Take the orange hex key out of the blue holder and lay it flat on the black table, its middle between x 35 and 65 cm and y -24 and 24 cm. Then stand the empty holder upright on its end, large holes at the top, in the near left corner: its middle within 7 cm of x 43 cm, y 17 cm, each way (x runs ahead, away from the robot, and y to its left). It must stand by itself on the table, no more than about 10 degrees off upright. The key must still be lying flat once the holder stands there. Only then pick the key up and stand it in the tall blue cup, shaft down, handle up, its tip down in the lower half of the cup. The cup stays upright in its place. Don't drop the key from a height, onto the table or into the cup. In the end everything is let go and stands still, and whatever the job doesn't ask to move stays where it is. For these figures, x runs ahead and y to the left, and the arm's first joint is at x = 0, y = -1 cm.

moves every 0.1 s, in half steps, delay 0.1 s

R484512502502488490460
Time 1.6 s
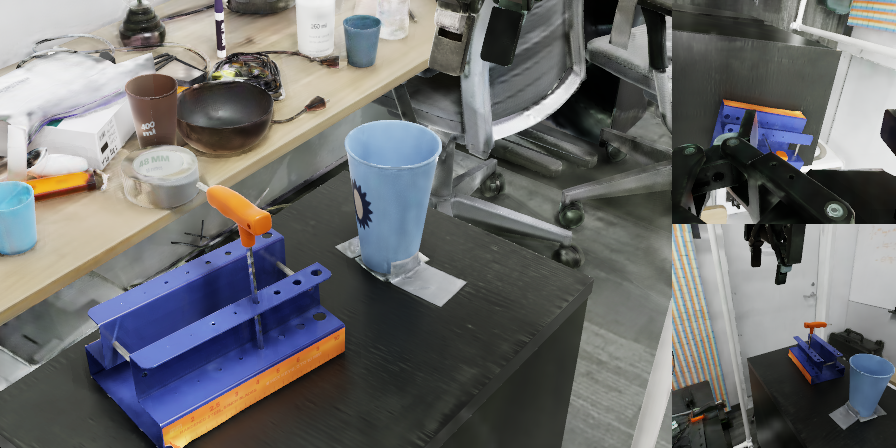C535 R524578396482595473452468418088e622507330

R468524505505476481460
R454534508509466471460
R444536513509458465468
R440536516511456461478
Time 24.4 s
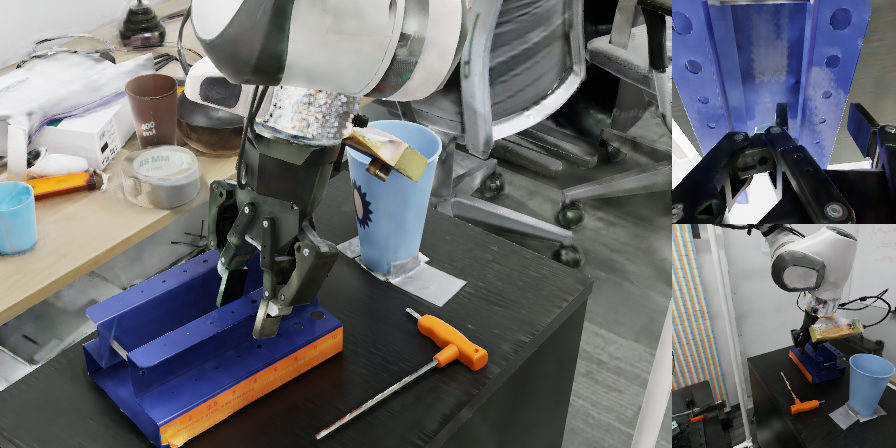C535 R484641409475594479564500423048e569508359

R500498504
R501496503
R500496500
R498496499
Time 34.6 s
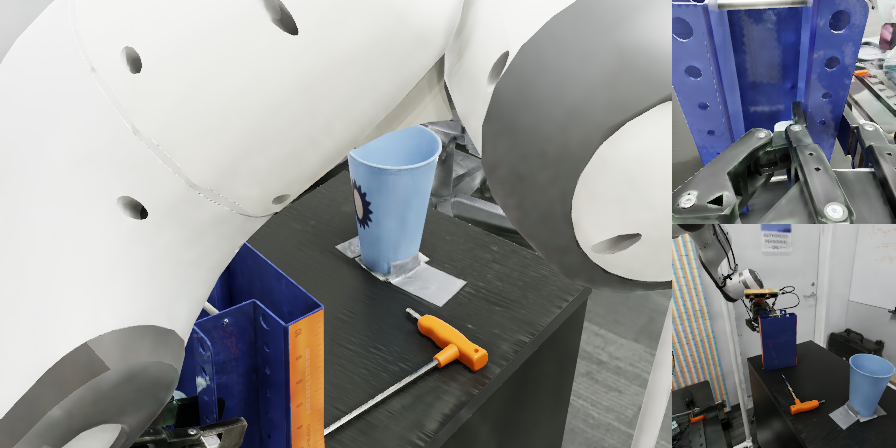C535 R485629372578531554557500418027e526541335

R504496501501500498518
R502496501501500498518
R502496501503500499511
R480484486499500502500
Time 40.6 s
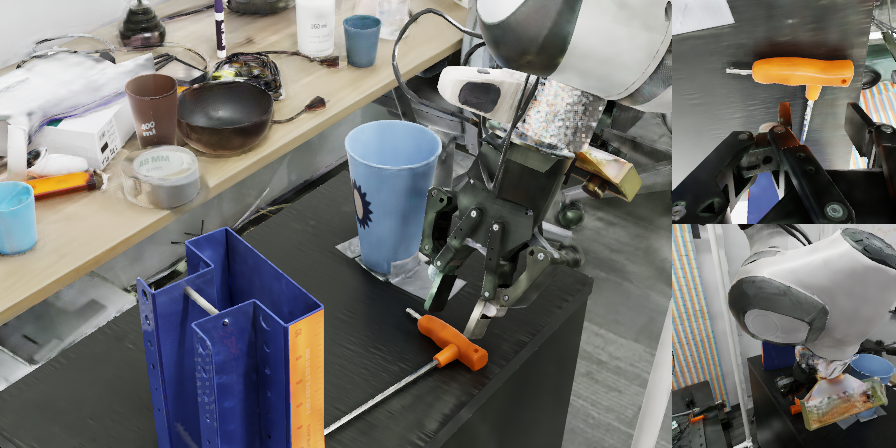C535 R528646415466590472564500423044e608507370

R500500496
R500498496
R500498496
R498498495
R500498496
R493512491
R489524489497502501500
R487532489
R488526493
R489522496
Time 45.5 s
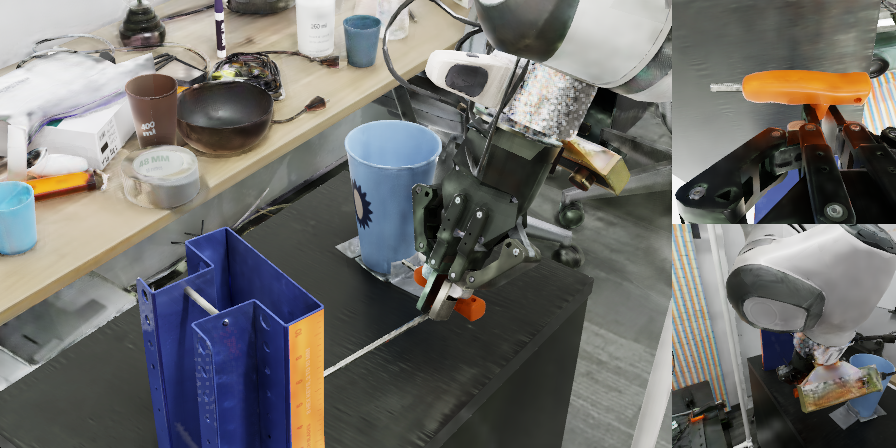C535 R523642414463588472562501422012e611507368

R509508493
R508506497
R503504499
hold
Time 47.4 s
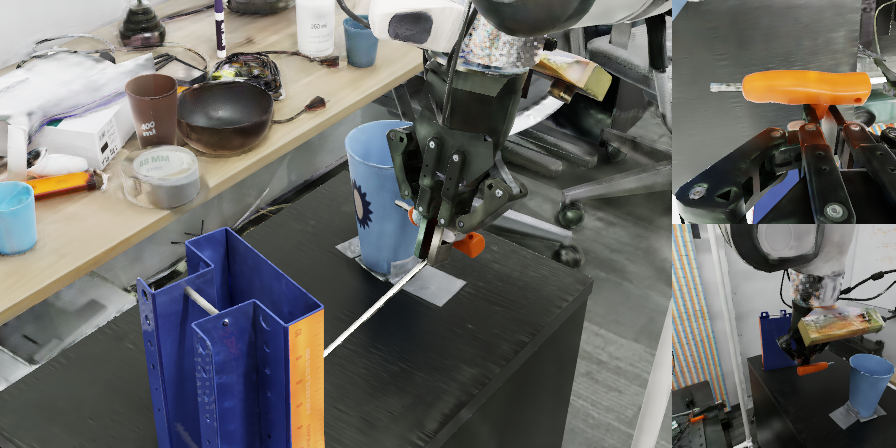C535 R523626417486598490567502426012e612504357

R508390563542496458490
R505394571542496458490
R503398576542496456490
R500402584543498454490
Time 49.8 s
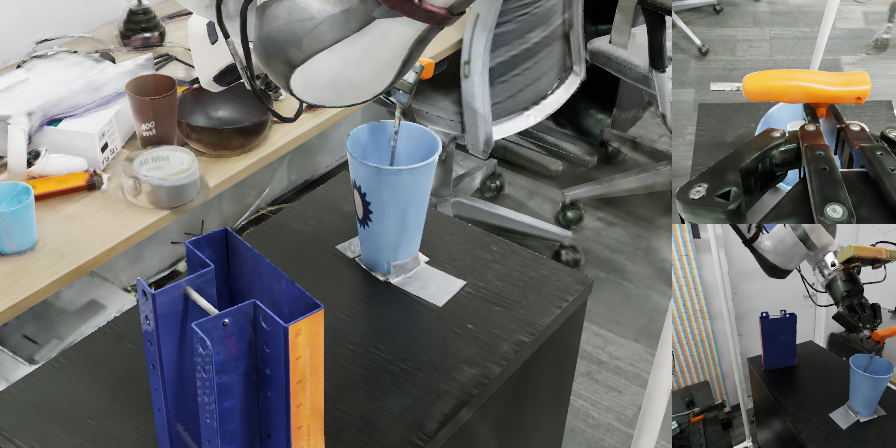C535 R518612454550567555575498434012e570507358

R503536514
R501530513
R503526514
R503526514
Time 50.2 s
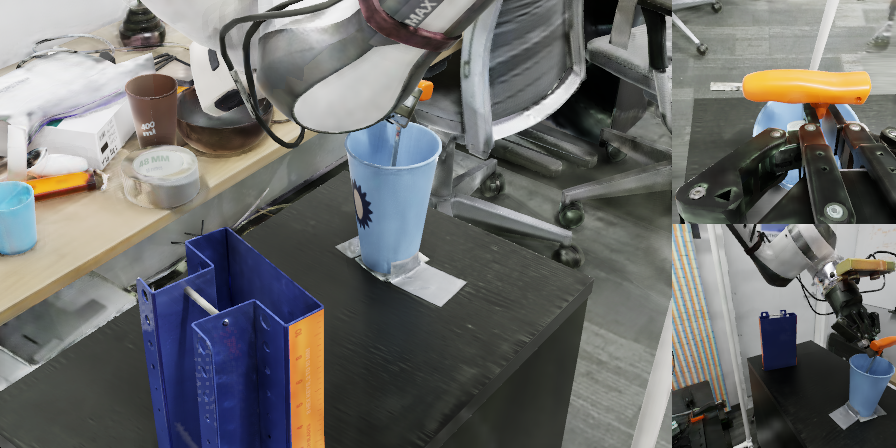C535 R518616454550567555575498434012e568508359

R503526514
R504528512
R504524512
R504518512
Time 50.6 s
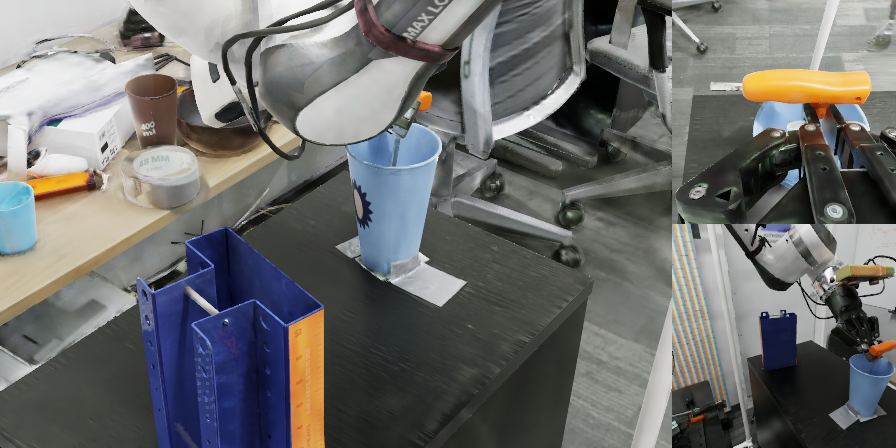C535 R518619454550567555575498434012e566509359

R504512512
R504508512
R503508514
R505506510
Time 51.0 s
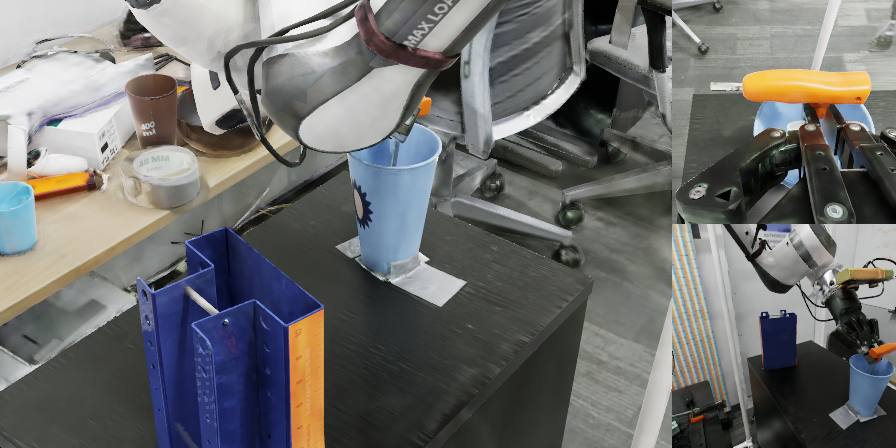C535 R518620455550566556575499434012e566509359

R504506506
R501504503
hold
hold
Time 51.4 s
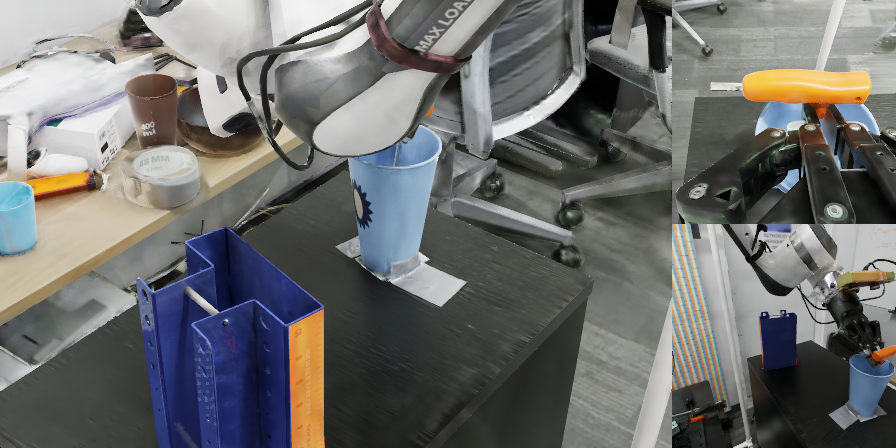C535 R519621456549566557576500435012e566509360

hold
hold
R500498500500500500530
R498498499500500500531
R484474481500500500530
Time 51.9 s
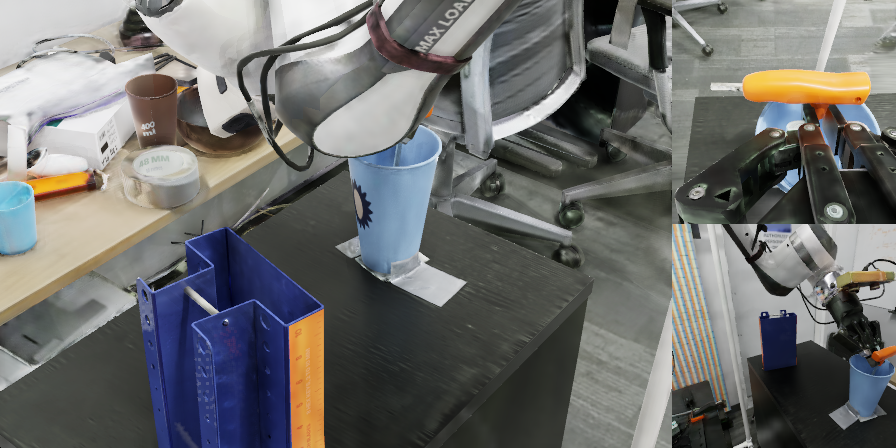C535 R519621456549566557576500435017e566509360

R468450462500500500521
R456422447500500500512
R454402435
R458392430
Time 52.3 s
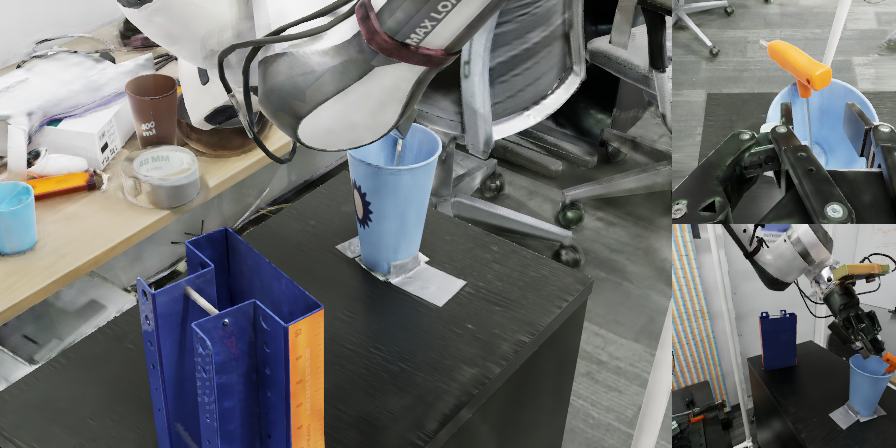C535 R513614453547565560577502437042e567508358

R464392431494504498500
R480422447491504496500
R494454461491502496500
R506480474491502496500
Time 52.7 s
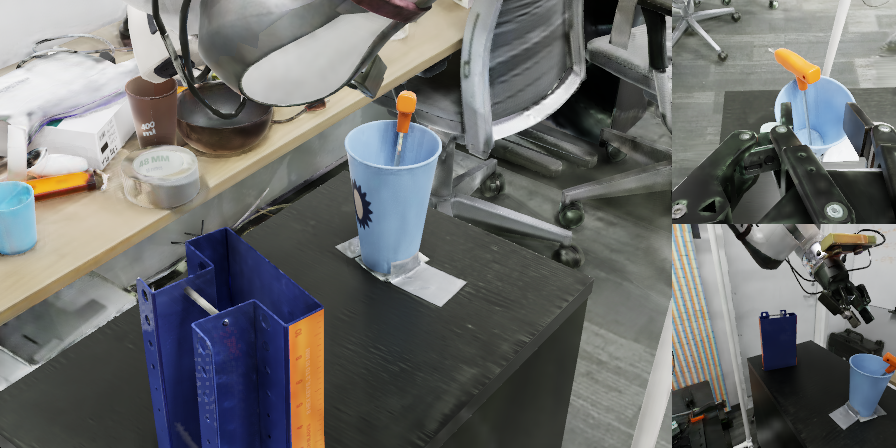C535 R507602447547564561577504436042e571506355

R510494480491504495500
R510496480491504495500
R510496480491504495500
R505494482493502497500
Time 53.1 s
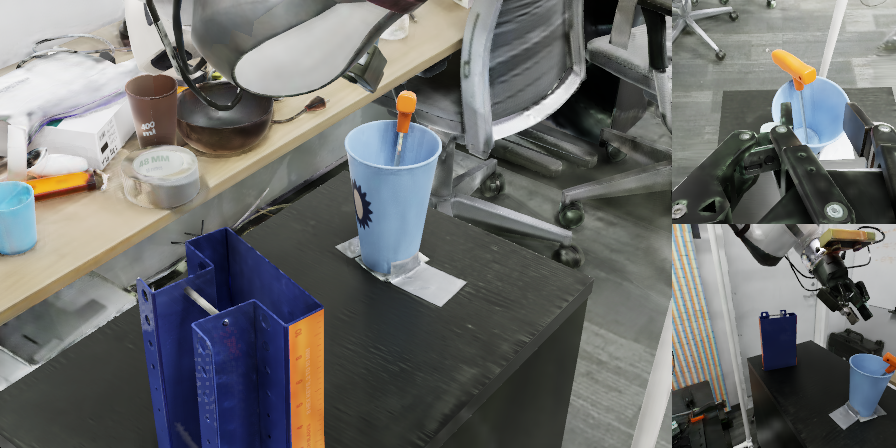C535 R508601446548565559577503436042e572506355

R501494487494500498500
R498494493
R499496497
hold
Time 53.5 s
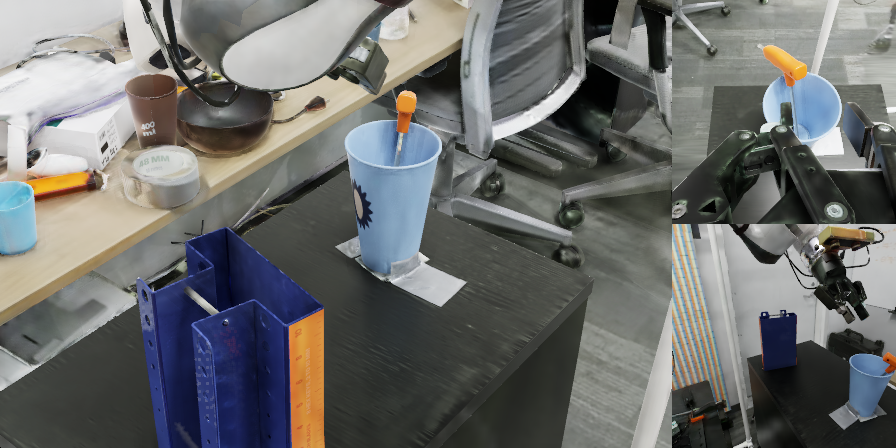C535 R508601444549566557576500435042e572506355

hold
hold
hold
hold
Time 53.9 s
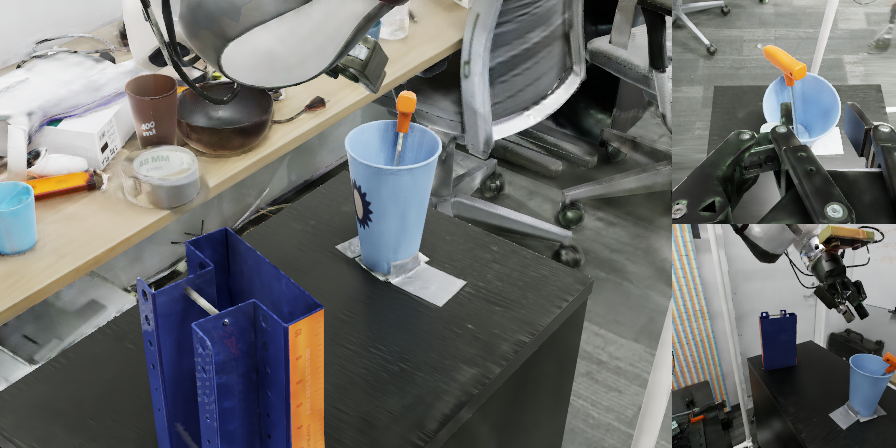C535 R508600444549566557576499435042e572506355

hold
hold
hold
hold
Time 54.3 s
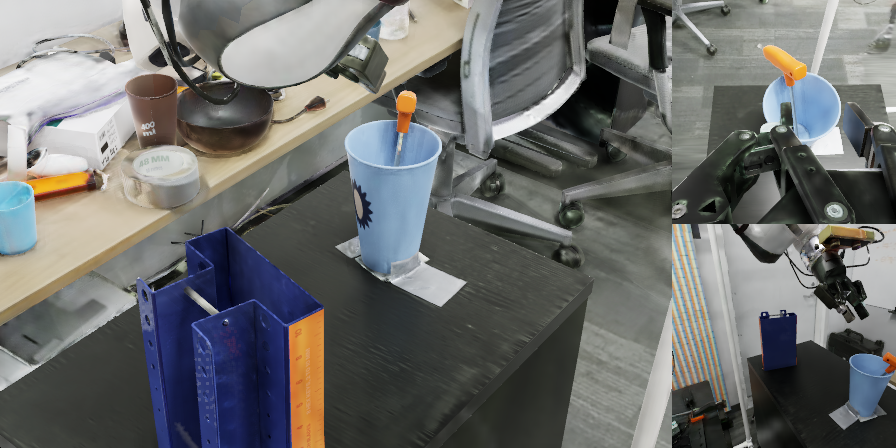C535 R508600444549566557576499435042e572506355

hold
hold
hold
hold
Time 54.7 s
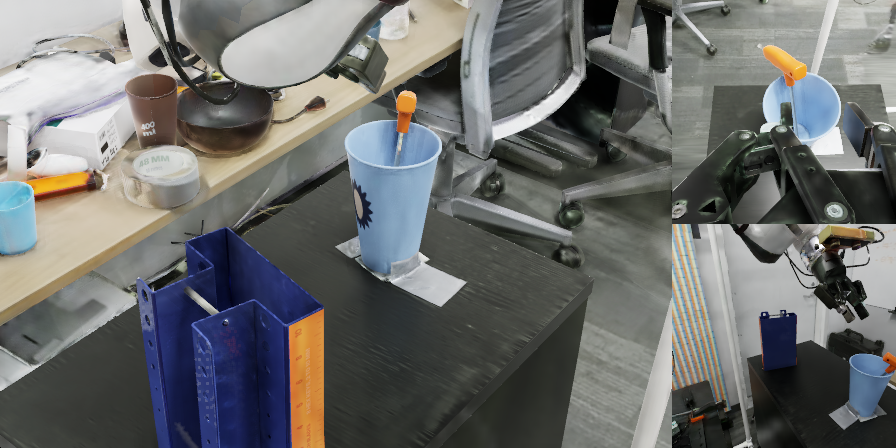C535 R508600444549566557576499435042e572506355

done
